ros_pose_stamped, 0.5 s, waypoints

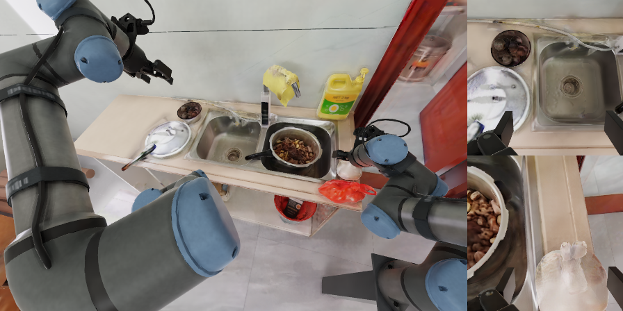R 404 -248 889, 49 -5 -87, -10 -100 0, 87. L 370 454 1232, 47 -2 -88, 0 -100 2, 87. Camera -106 9 1573, 52 26 -81, 27 -95 -13
right_pose: {position: {x: 0.4038, y: -0.2483, z: 0.8886}, orientation: {x: 0.966, y: -0.046, z: 0.255, w: 0.011}}
right_gripper: {position: 0.0870}
left_pose: {position: {x: 0.3696, y: 0.4537, z: 1.2322}, orientation: {x: 0.970, y: 0.000, z: 0.242, w: 0.009}}
left_gripper: {position: 0.0869}

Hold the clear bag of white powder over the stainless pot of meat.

right_pose: {position: {x: 0.4133, y: -0.2632, z: 0.8749}, orientation: {x: 0.965, y: -0.040, z: 0.259, w: 0.011}}
right_gripper: {position: 0.0874}
left_gripper: {position: 0.0876}
